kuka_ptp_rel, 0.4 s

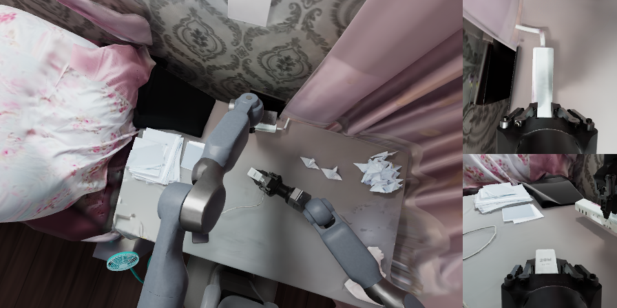R joints -16 53 -44 83 42 -10 -23, 506 64 39, 28 80 -52, 94 -33 0, 37. L joints -35 -88 130 -36 -80 12 48, 706 131 59, 17 -9 -98, -98 -11 -16, 23. Camera 398 140 1021, 17 5 -99, 27 -96 0

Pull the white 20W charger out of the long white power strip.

R: PTP_REL {A1 1.16, A2 0.89, A3 -1.18, A4 -3.98, A5 -1.16, A6 3.96, A7 -5.01}
R: GRIP(0.0)
L: PTP_REL {A1 3.28, A2 0.34, A3 -2.45, A4 4.79, A5 5.72, A6 -4.59, A7 1.11}
L: GRIP(0.0)
